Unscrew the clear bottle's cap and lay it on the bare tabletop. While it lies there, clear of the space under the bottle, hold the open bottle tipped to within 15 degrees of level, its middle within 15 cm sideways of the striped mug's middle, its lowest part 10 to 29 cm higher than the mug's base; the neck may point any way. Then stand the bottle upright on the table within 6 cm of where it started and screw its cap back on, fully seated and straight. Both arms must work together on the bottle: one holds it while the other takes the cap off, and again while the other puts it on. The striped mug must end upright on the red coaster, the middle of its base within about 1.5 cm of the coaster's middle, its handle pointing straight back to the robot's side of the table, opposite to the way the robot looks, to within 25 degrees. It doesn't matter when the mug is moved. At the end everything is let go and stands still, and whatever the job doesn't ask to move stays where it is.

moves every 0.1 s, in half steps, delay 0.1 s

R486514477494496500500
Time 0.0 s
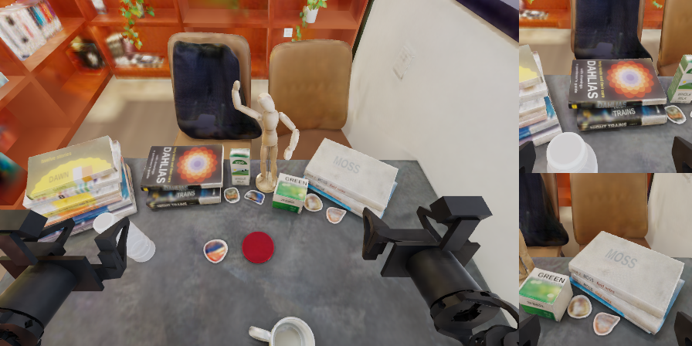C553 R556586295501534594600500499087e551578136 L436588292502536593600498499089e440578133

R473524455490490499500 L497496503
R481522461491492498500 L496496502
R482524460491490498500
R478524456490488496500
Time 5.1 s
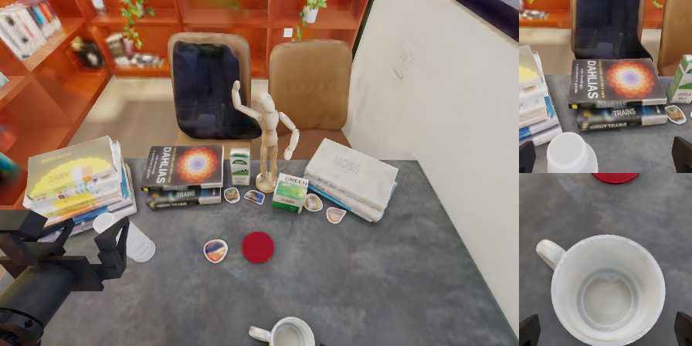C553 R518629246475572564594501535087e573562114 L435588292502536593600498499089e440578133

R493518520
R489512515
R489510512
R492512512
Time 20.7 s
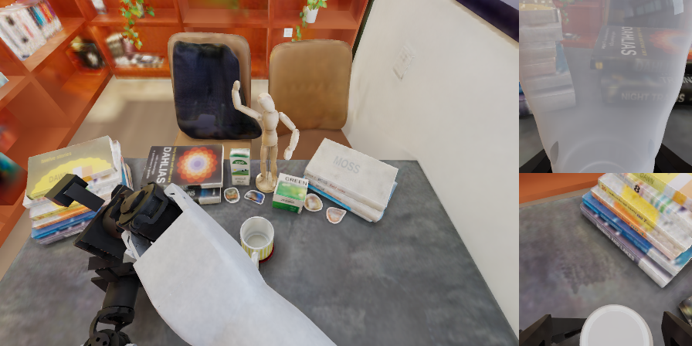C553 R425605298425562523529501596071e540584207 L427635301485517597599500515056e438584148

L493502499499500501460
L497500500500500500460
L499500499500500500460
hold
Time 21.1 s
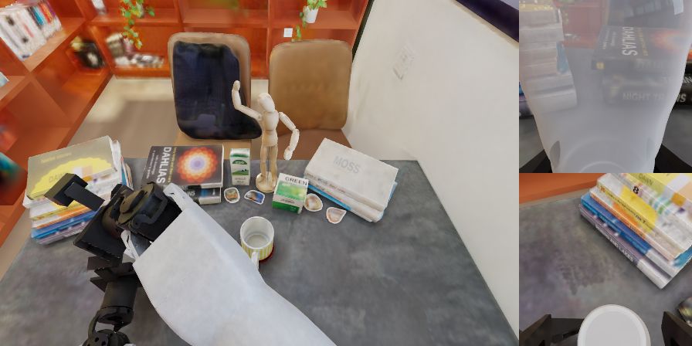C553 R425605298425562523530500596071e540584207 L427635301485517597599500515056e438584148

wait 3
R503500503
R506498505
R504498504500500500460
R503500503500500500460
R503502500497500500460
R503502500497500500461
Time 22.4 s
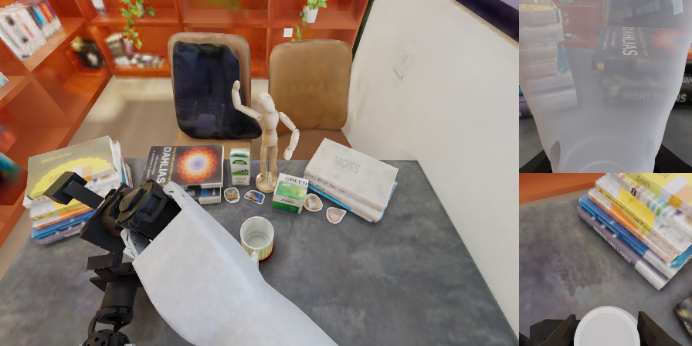C553 R425605299425562523529500596040e540583209 L427635301485517597599500515056e437583148

R501498499500472500490 L501500501500530500490
R503500497500464500490 L500500500499536501490
R504500496497460500490 L500500500500538503490
R503500497499460499490 L499500501500538503490
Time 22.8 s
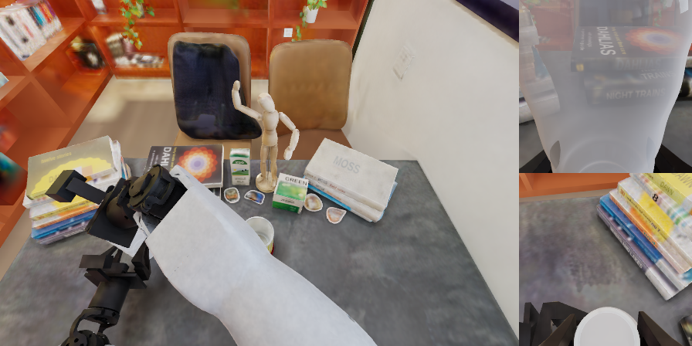C553 R425605298422561508510500599040e544581218 L428635301505517598600499495056e427583148

R503500500500462500490 L500502500499538501490
R503500503500462500490 L500500503499538501490
R503498503500462500490 L500500503500538503490
R503498503501462499490 L500500503501538501490
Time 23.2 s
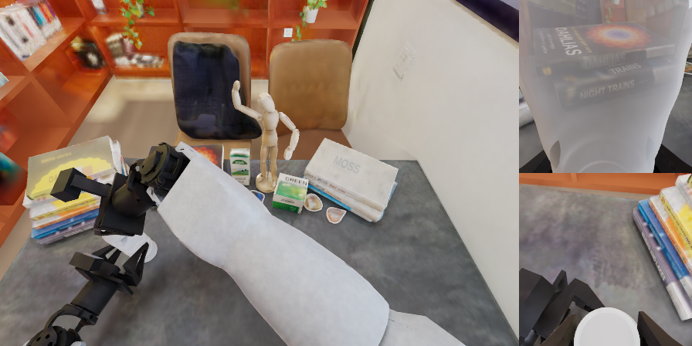C553 R425605297422561485482501598040e546575230 L428635301531517593595499468056e414581151

R503496503501464499490 L499500504501538501490
R502494504501464499490 L496500504500538503490
R499490504501464499490 L495500503500536503490
R497490506501464499490 L493500505500536503490
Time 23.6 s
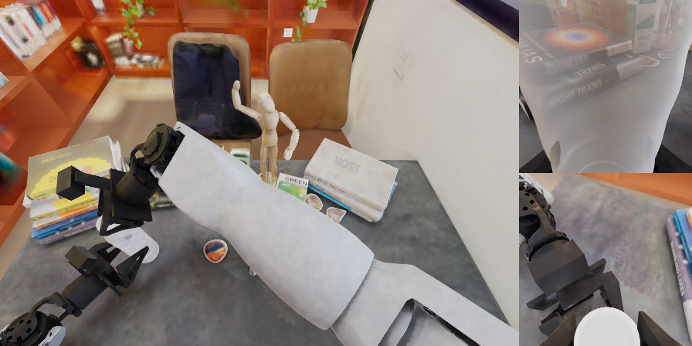C553 R426604296429561465456501590040e543568241 L430635300556517581582499443055e403579158

R497490506501468501490 L493500505499532501490
R497490506501472501490 L495500506500528503490
R499484504500486500490 L495500506501514501490
R497480503 L496502504
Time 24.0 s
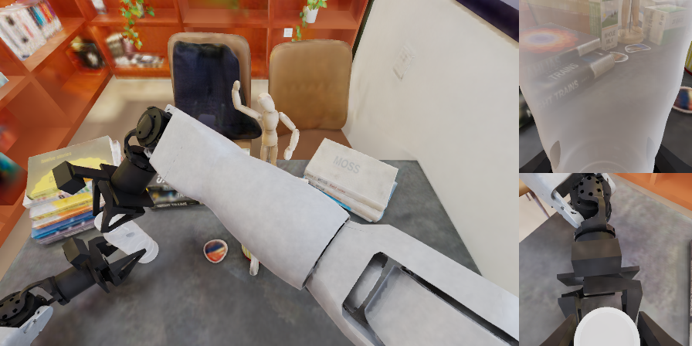C553 R426603297438561451438500579040e538562248 L430635300572518567568500427055e396577166

R499482499e515488516
R500486497e518488516
R504488504
R508486510
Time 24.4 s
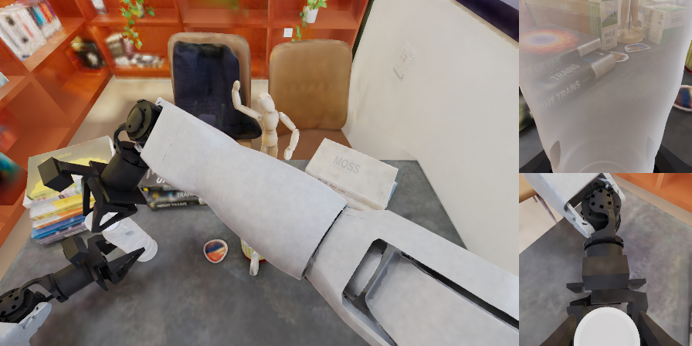C553 R424599295439561449436501577040e538560250 L429635301572518567568500427055e395577168

R506486505
R503486503
R502490504
R503496503e510492509
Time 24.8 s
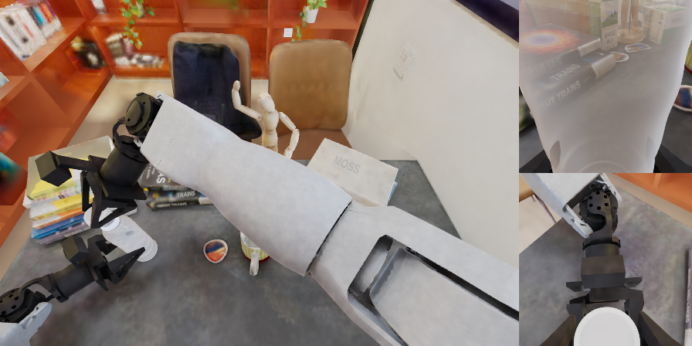C553 R425597296439561450437501578040e539560251 L429635301572518567568500427055e395577168

Re510494509
R506502505
R503500505
R502500504
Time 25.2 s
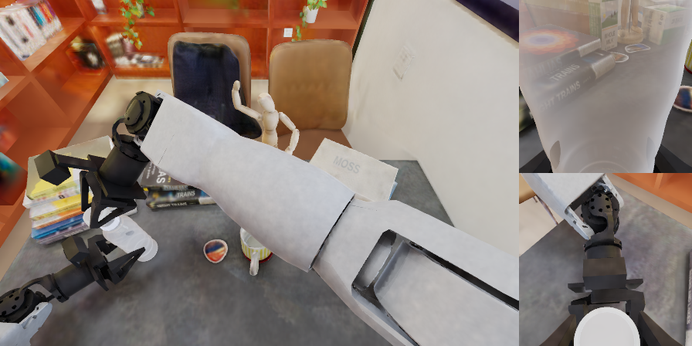C553 R425596296439561449437501577040e540559252 L429635301572518567568500427055e395577168

hold
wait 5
R514504478500506500490
R532508456500512500490
R548528438500514500490
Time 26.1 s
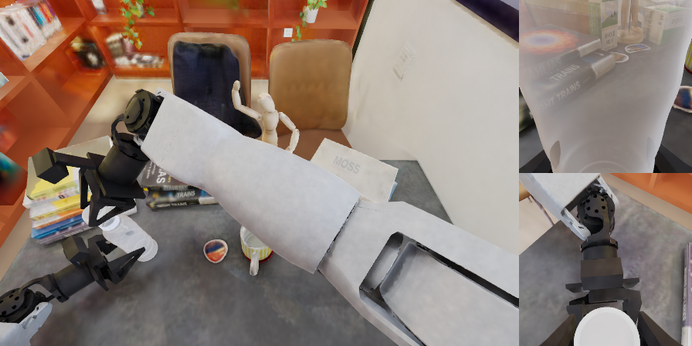C553 R426594295437561453440499580040e544560251 L429635301572518567568500427055e395577168

R553550438497516497490
R546552442497516497490
R537552447497516500490
R531556450499516501490
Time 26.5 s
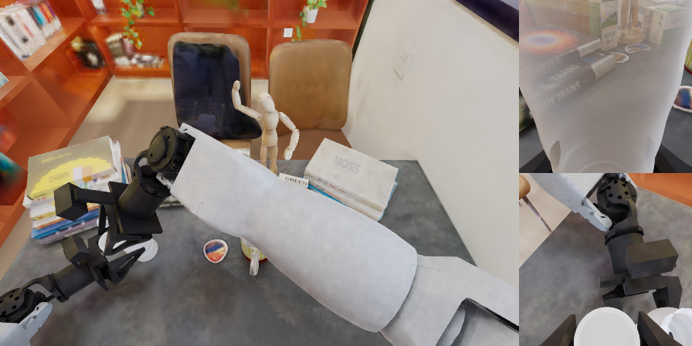C553 R434601285432562460449500586040e557568241 L429635301572518567568500427055e395577168

R531562453499516499490
R536568451497514497490
R533568454497514500490
R530566454497514500490
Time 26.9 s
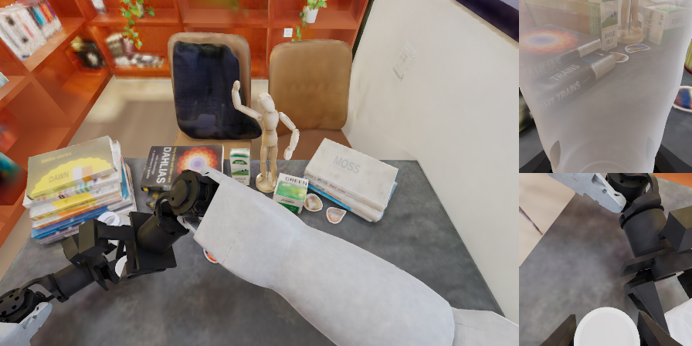C553 R439612277428562468459500591040e565574229 L429635301572518567568500427055e395577168

R529568456497516500490
R527570457499516499490
R526570459499516499490
R526570456497514500490
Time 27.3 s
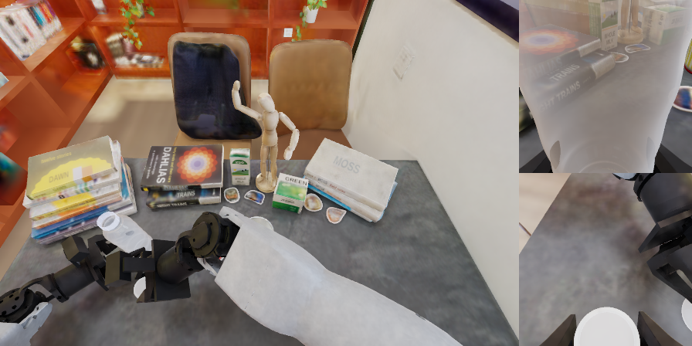C553 R444624271425562477470500595040e571578218 L429635301572518567568500427055e395577168

R526570459497514500490
R523566462497514500490
R517558472497508500490e502514453
R510550480497504500490
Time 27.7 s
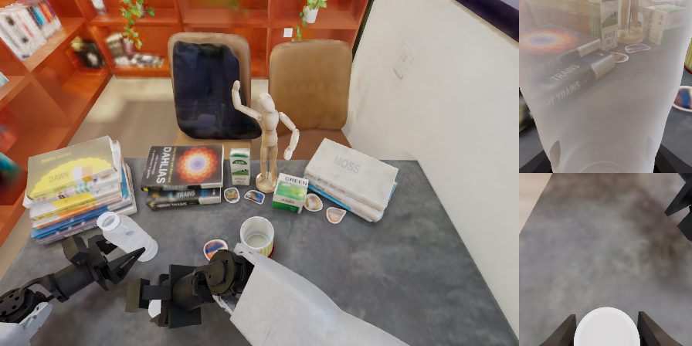C553 R449636264423561484479500598040e574581208 L429635301572518567568500427055e395577168

R505540488
R495522490
R493514493
R491516495
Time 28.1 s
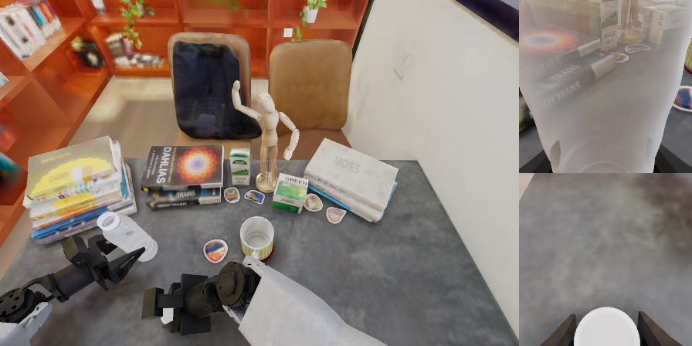C553 R451643263423562485481501598040e574582204 L429635301572518567568500427055e395577168

R493516496
R496518496
R494516495
R493516493
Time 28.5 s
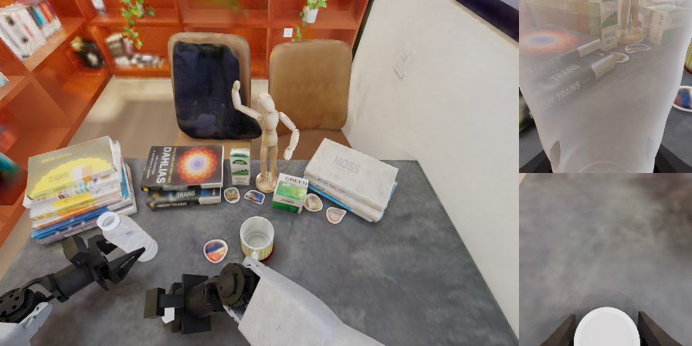C553 R451646264423562485481501598040e573582204 L429635301572518567568500427055e395577168

R493514493
R494508495500500500530
R494504495500500500530
R493500493501500501528
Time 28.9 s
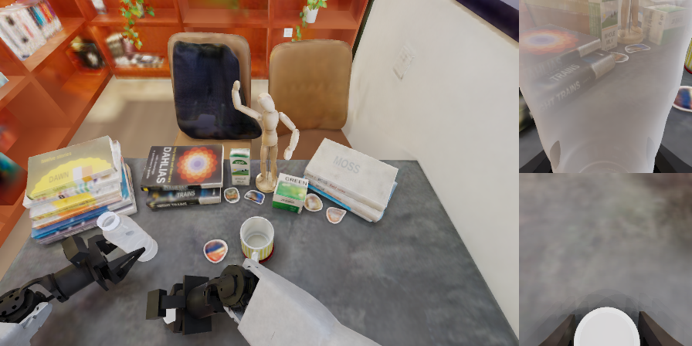C553 R451648264423562485482501598050e572583204 L429635301572518567568500427055e395577168

R493500493500500503509
R494502492
R495500493
hold
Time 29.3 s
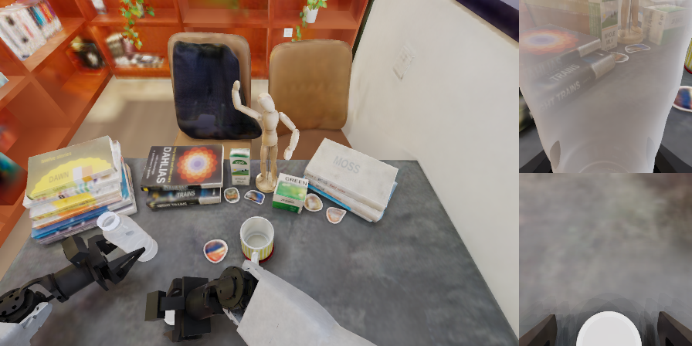C553 R451649263423562486482500598065e572583204 L429635301572518567568500427055e395577168

hold
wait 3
R516482503 L500472500
R530464505 L501444501501500501490
R543452509 L520440507513502512490
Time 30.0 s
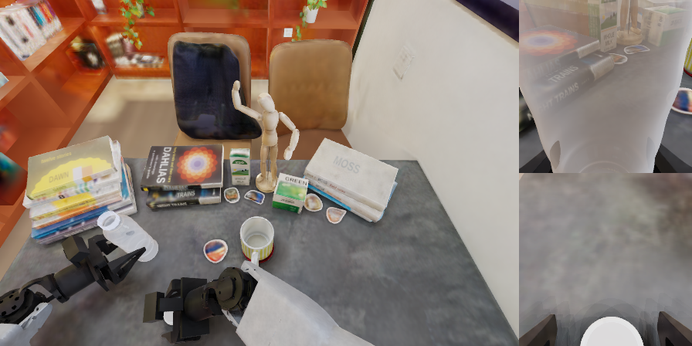C553 R450646262422561485481500598065e573583203 L431633300572518567568499427055e395577167

R555458514 L525450520525500523490
R539480508 L539460522528502525490
R520498502 L548460524528502525490
R507504498 L552464523530502527490
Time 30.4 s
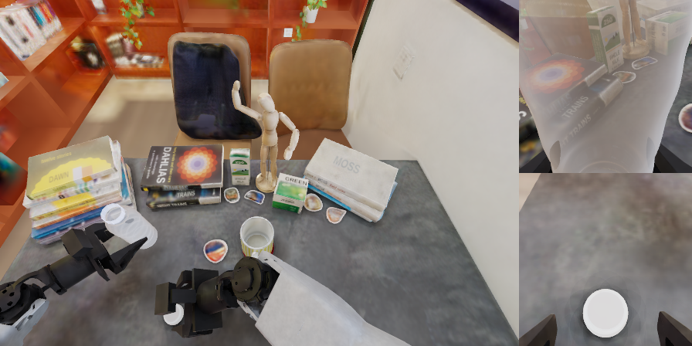C553 R458639265422561486482499598065e580581203 L435624304569518570567521428055e394576165

R501502496 L551462527531502525490
L550460528532502524490
L548460530531502525490
L550462528531502525490
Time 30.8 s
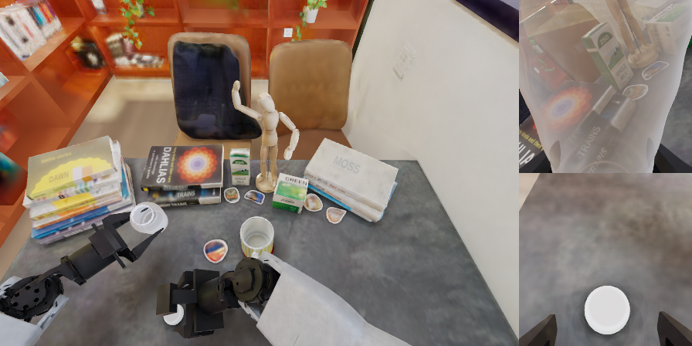C553 R458639265422561486482500598065e580581203 L444619308567516572559548435055e396577166

L550464528531502525490
L551466530531500525490
L553468531531500525490
L554472532530502524490
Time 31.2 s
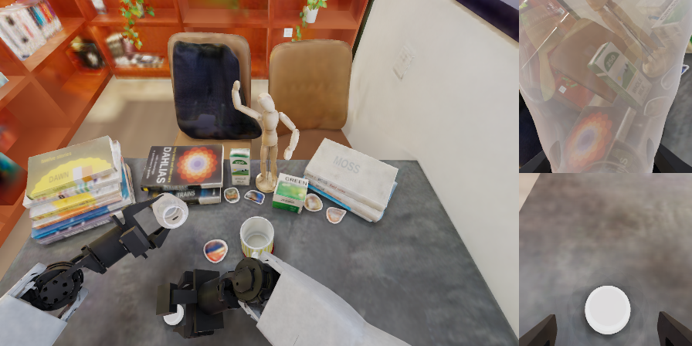C553 R458639265422561486482500598065e580581203 L453613313565513575547571447055e400579168

L553474534530502524490
L550476534531500525490
L550480534531500525490
L554486532531500525490
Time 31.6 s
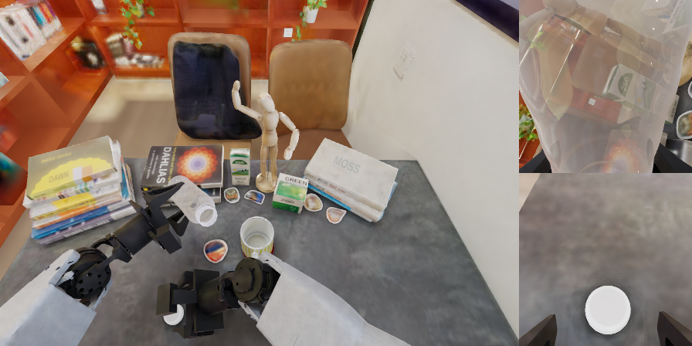C553 R458639265422561486482500598065e580581203 L464609318564508576531588464055e405581173

L550486534530500524490
L531486525519500515490
L524486521516500512490
L522490520515498513490
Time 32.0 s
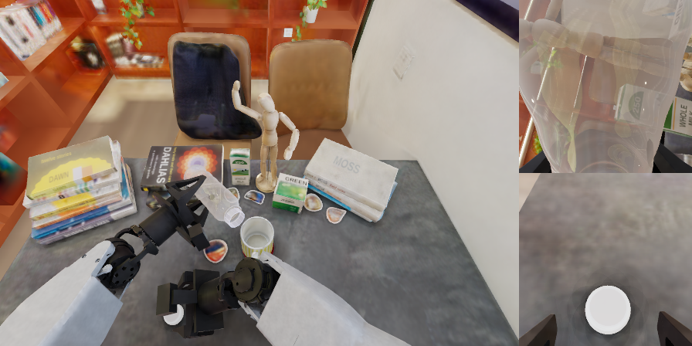C553 R458639265422561486482500598065e580581203 L473608322564505577518596479055e409583178

L522494523515498513490
L525490517513500509490
L516490512509500505490
L509492511509500505490
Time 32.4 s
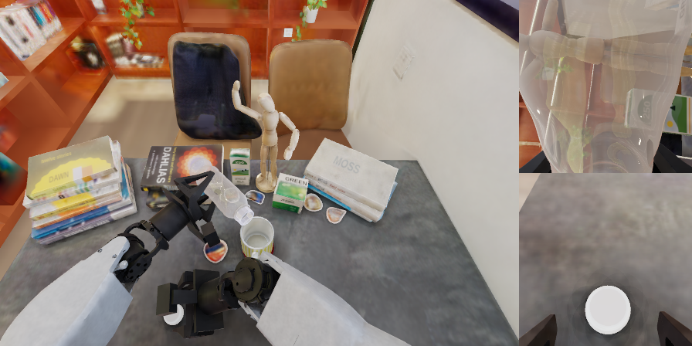C553 R458639265422561486482500598065e580581203 L477607325564503577510599487055e410583181

L509492511507500507490
L513494512509500508490
L512494514509500508490
L515490513510500507490
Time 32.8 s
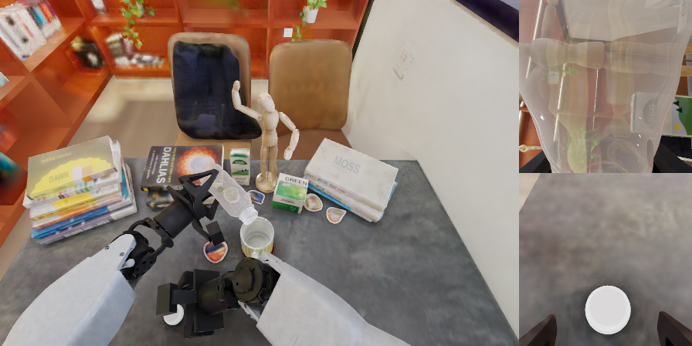C553 R458639265422561486482500598065e580581203 L479607326564502577506600492055e410583183

L509492511507498504490
L505494507
L502496504
L500496503
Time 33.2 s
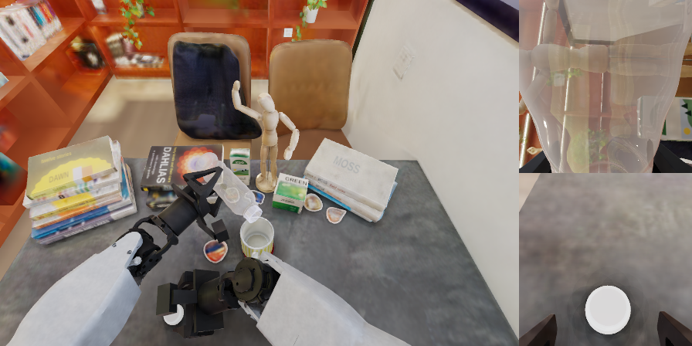C553 R458639265422561486482500598065e580581203 L481606327563501577504600496055e411583184

L499494504
L500496503
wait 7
L487502494491500492490
L472504486484500485490
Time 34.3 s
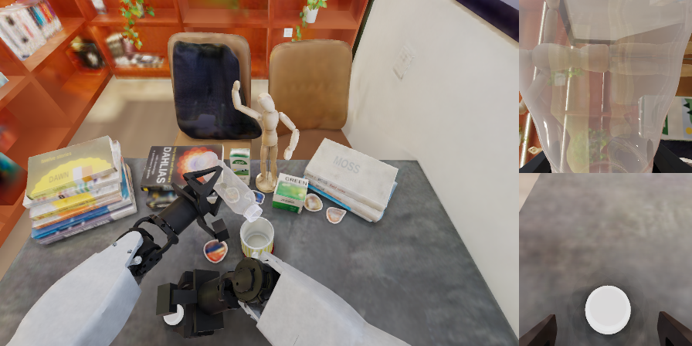C553 R458639265422561486482500598065e580581203 L481606327563501578504600495055e411583184

L456506477475500480490
L446514468470500476490
L443516465469500475490
L444516463469500475490
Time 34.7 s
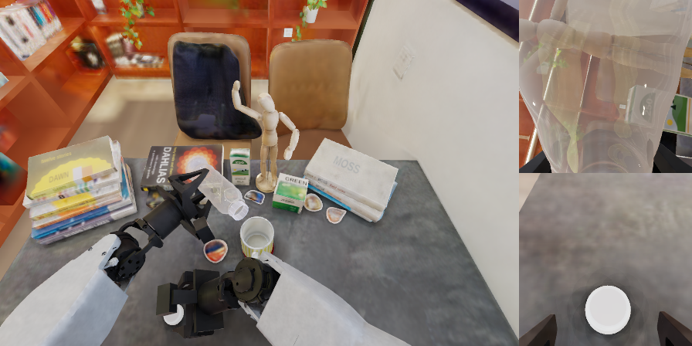C553 R458639265422561486482500598065e580581203 L473606324563504577520596479055e409583180

L446516465470500476490
L447516466472500475490
L447520466469500475490
L447520466469500475490
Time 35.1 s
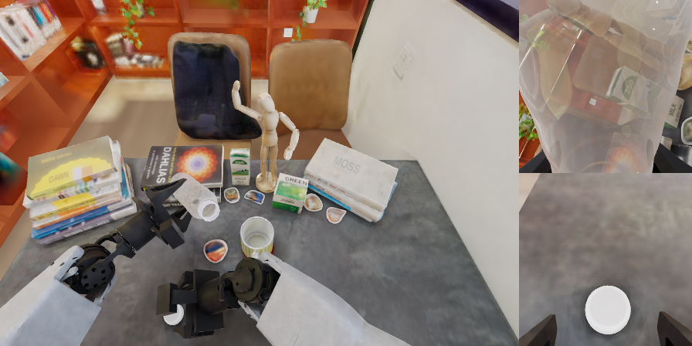C553 R458639265422561486482500598065e580581203 L463609319564509576537584460055e405581173

L447522466472500475490
L447524469472500475490
L449530470469500475490
L449532470469500475490
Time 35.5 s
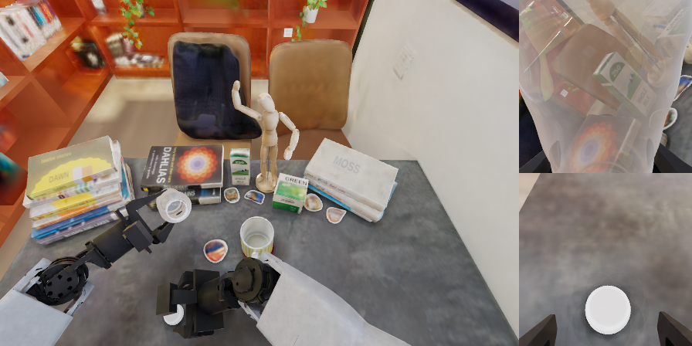C553 R458639265422561486482500598065e580581203 L453612313566511574552565444055e401579169

L446534470470500476490
L449536470470500476490
L449538470468500476490
L447538472469500475490
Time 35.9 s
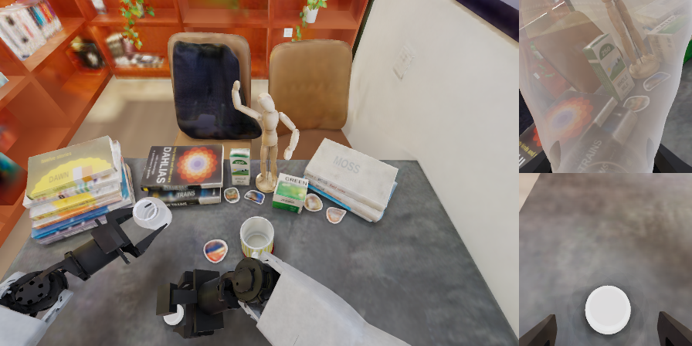C553 R458639265422561486482500598065e580581203 L444617308569514571562541433055e397577166

L447538472469498475490
L447538472469498475490
R492520500 L455538473473500479490
R487536499 L462534479478500483490
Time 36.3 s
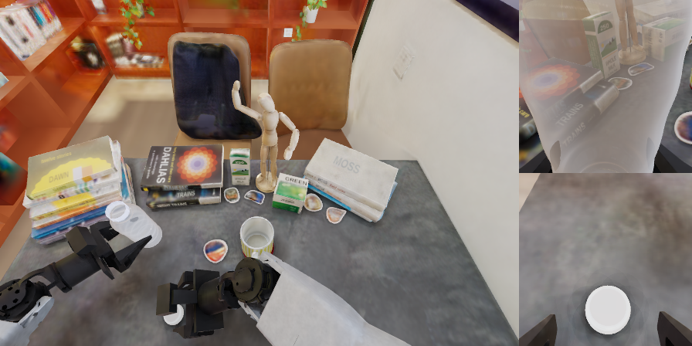C553 R458640265422561486482500598065e580581203 L435624303571516568567513427055e394576165

R483542498 L468528485482500487490
R479526500 L480524490491500492490
R480514504 L488524495
R483508501 L496520499
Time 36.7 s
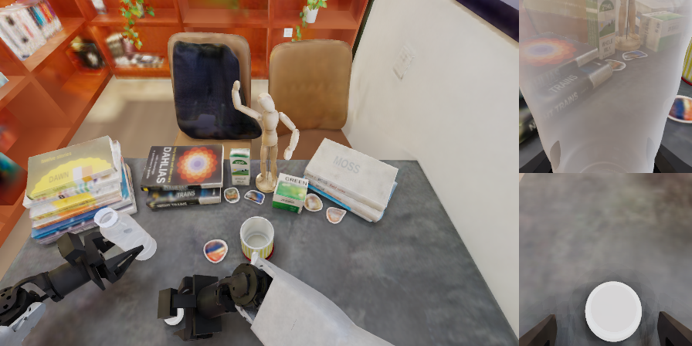C553 R456647263423562485482502598065e576582203 L430631300572518567568500427055e393576165

R485506502 L500514500
R487508502 L503512500
R486508504 L504512498499502499490
R486506504 L503514500
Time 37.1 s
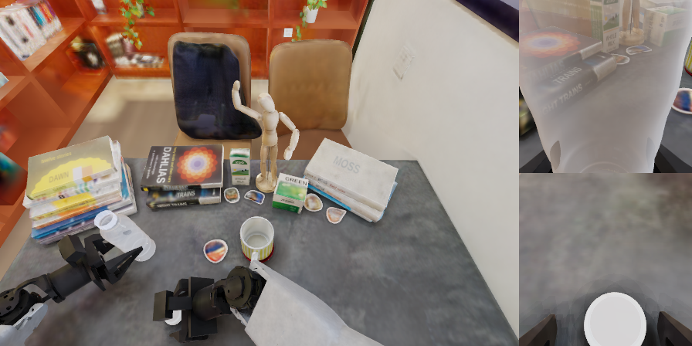C553 R454649263423561485482502598065e574582203 L429634301572518567568500427056e394576166

R488504505 L500512500
R492500506503500500460 L500506500
R495498506503500500460 L503502497
R497496506503500500460 L503502497
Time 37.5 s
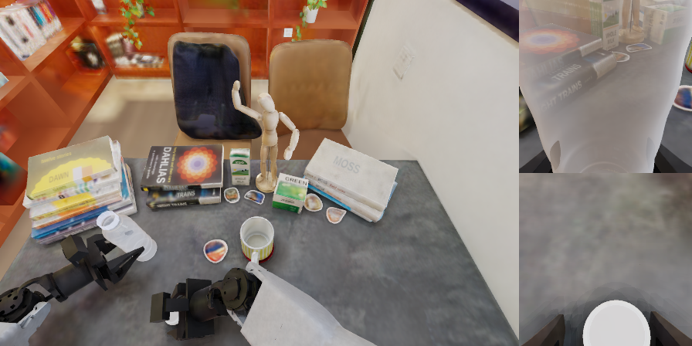C553 R452650262423561485482501598047e573583203 L429635301572518567568500427056e395577168

R497496506501500501461 L503502497
R497498506500500500462 L503502497
R499498504500500500462 L501502496
R497496503 L501502496
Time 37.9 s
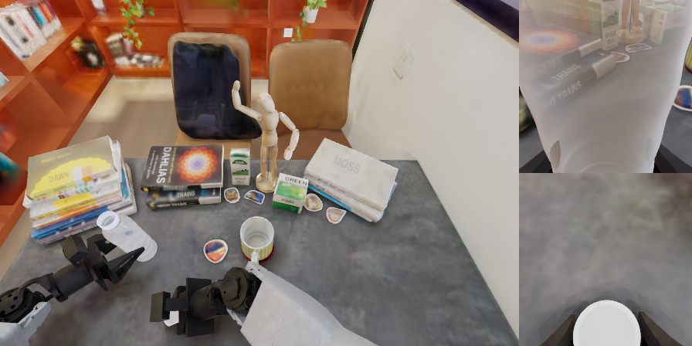C553 R452650263423562485482501598040e573583203 L429635301572518567568500427056e395577168

hold
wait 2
R499474501
R500450503
R500432533501492501490
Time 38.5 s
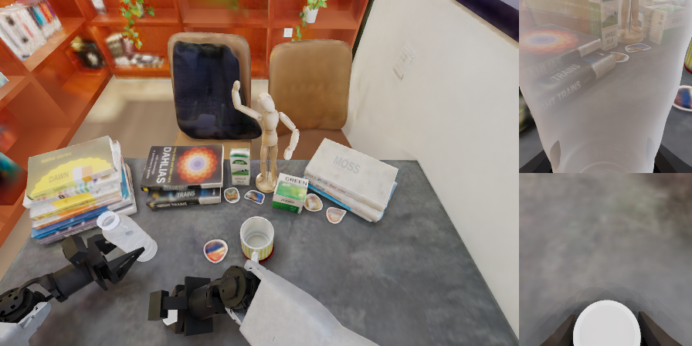C553 R451647263423562485482501598040e573582205 L429635301572518567568500427056e395577168

R506434568501484501490
R511436604504482498490
R503430616506482500490
R490424601504480501490
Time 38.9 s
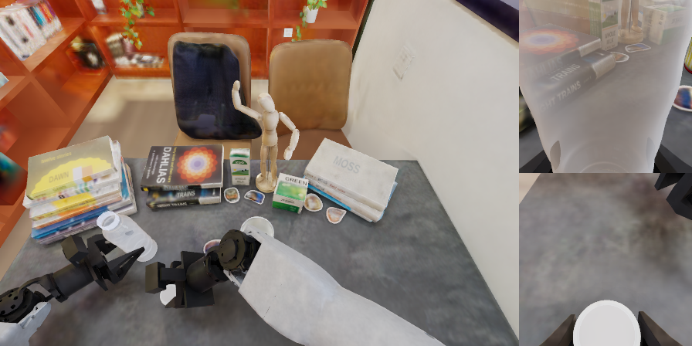C553 R453636274425562476471502596040e572579215 L429635301572518567568500427056e395577168

R479422589501480501490
R474420576501480501490
R470418572501480501490
R462410563501478501490
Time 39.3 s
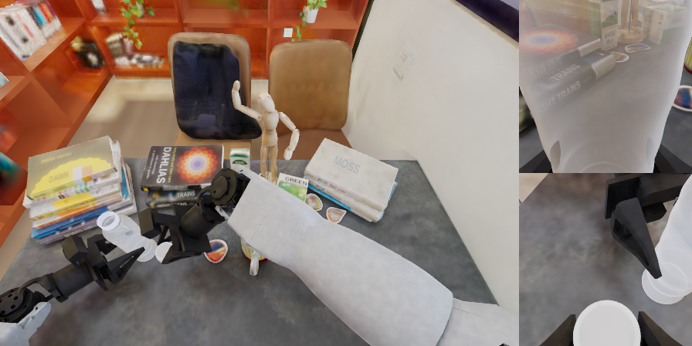C553 R450621290429562466458501591040e564572233 L429635301572518567568500427056e395577168

R455406556503478500490
R450402552504480501490
R452402551501480501490
R458416543501482501490
